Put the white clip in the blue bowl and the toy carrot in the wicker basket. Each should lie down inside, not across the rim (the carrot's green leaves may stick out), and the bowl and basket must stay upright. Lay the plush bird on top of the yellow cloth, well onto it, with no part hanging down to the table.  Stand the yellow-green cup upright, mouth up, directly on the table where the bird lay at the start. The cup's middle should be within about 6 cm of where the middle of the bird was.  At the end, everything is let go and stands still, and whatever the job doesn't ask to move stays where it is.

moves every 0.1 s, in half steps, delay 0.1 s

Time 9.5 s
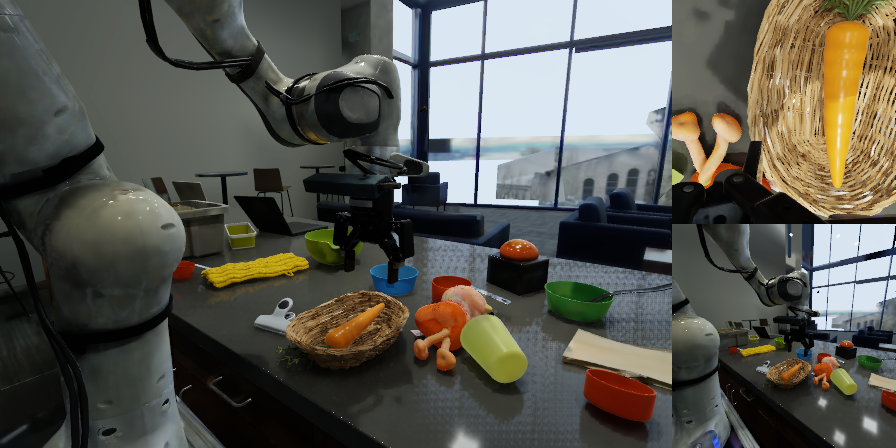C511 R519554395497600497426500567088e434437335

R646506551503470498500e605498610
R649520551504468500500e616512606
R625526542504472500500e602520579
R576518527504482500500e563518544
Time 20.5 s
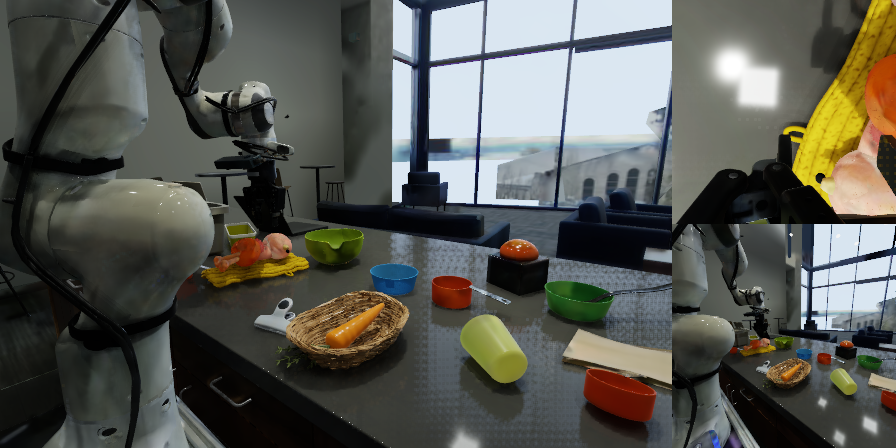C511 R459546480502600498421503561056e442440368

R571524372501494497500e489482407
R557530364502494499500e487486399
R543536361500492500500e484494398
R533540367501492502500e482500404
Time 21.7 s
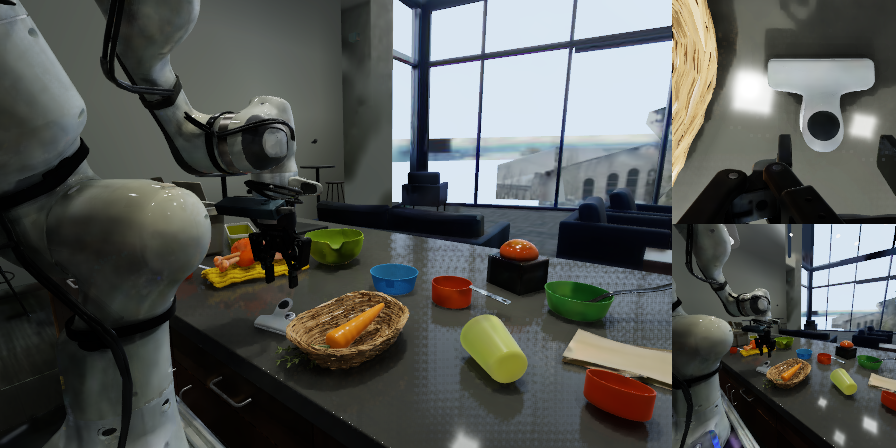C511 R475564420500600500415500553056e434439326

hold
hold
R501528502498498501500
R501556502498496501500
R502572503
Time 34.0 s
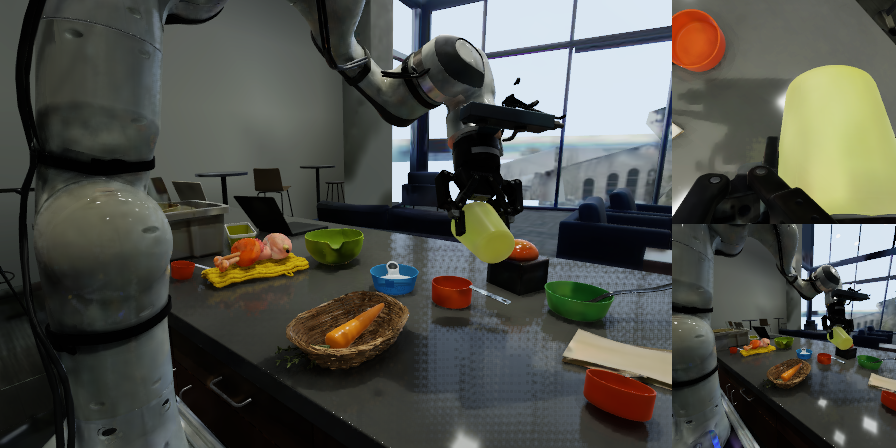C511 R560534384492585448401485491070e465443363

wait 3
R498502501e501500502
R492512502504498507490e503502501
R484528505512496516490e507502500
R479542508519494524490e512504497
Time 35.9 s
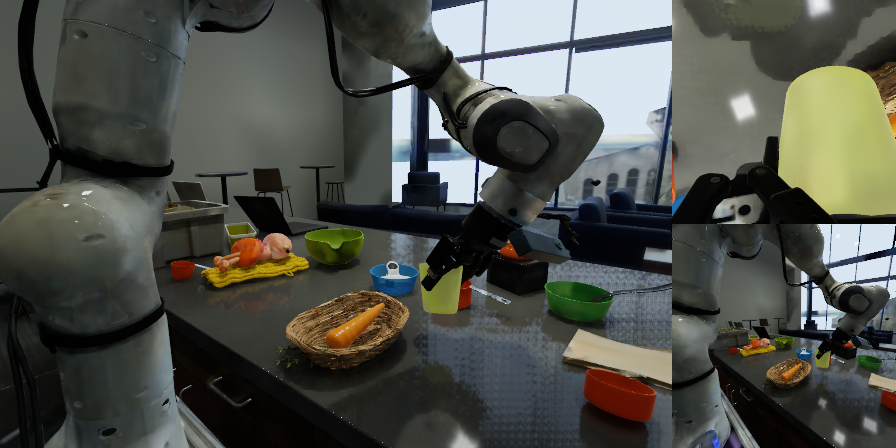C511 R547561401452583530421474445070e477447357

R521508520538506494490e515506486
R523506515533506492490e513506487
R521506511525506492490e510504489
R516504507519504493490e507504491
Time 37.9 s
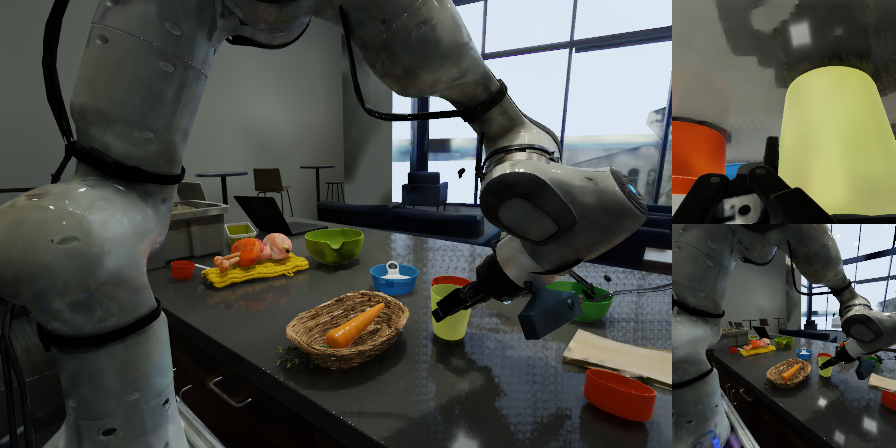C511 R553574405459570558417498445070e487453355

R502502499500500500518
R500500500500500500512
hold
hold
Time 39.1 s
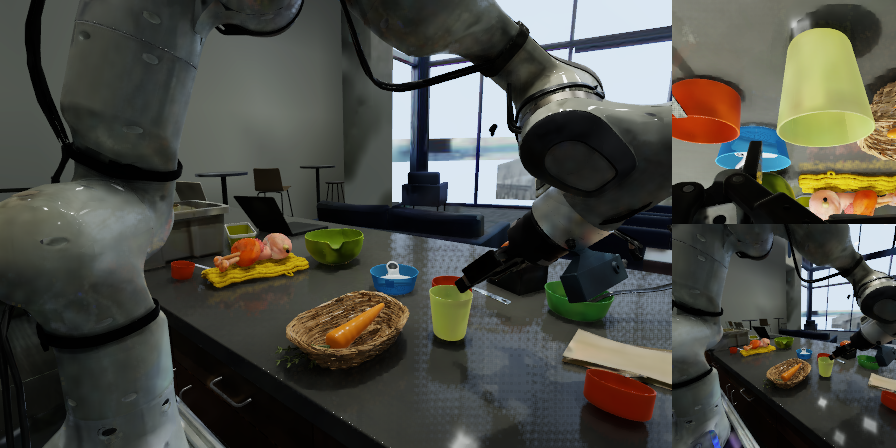C511 R561554395460570559417498445088e483450351

R505446488
R500488496
R497514502
R501506502
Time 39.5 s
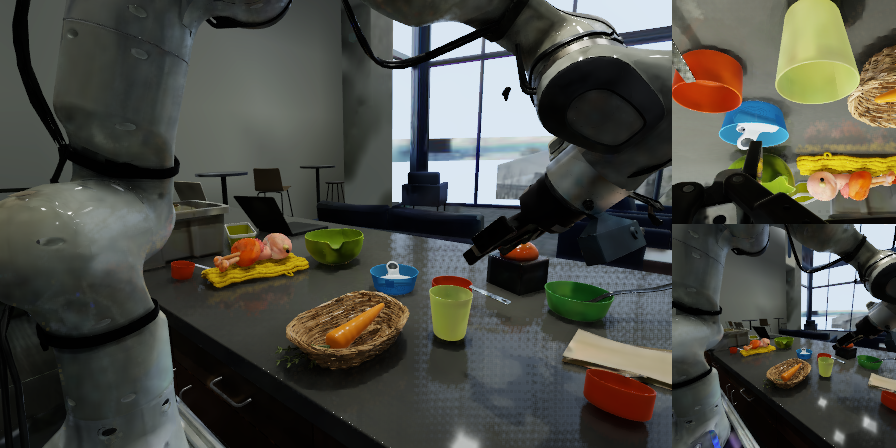C511 R562545393459570558417498445088e480448350

R500494500
R500496500
hold
hold
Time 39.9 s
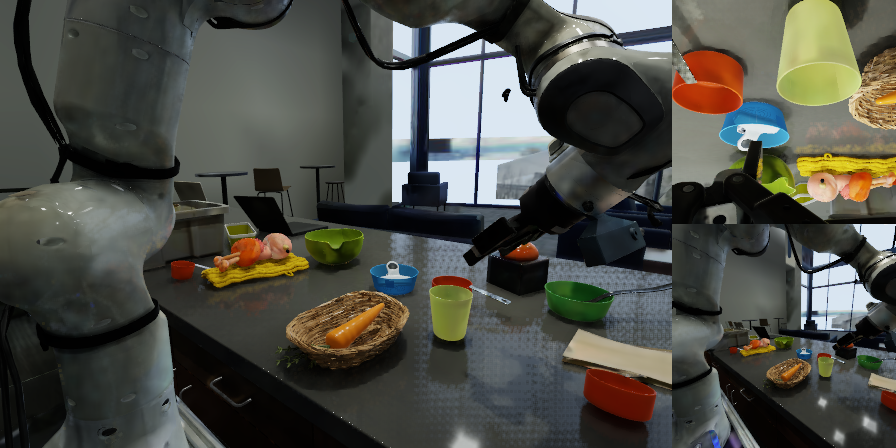C511 R562545393459570558417498445088e480448350

hold
hold
hold
hold
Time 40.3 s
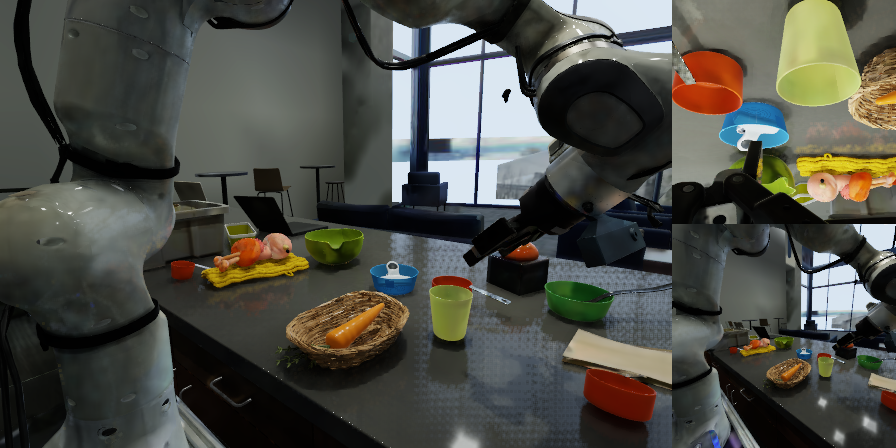C511 R562545393459570558417498445088e481448350

hold
hold
hold
hold
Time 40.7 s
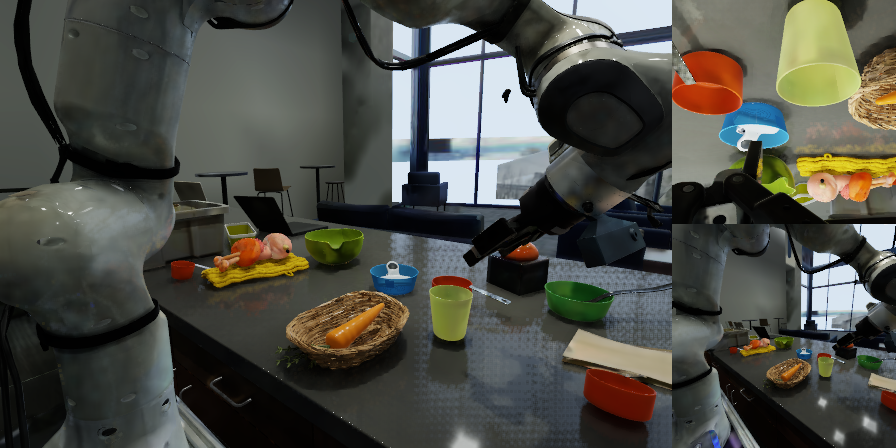C511 R562545393459570558417498445088e481448350

hold
hold
hold
hold
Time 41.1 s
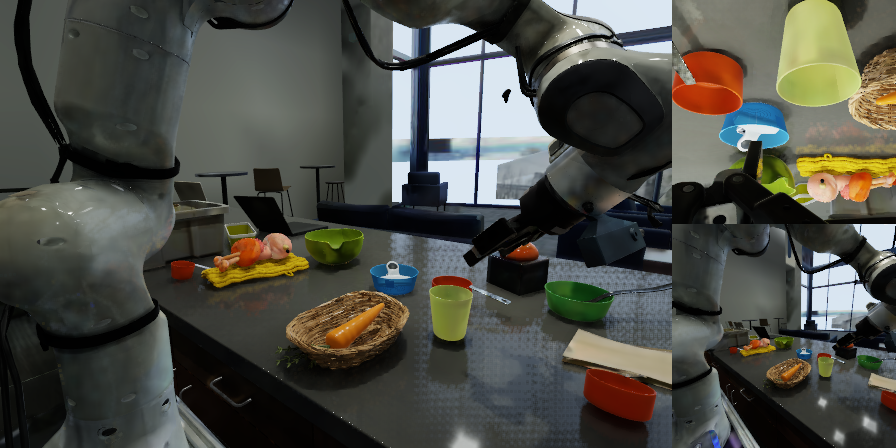C511 R562545393459570558417498445088e481448350

done
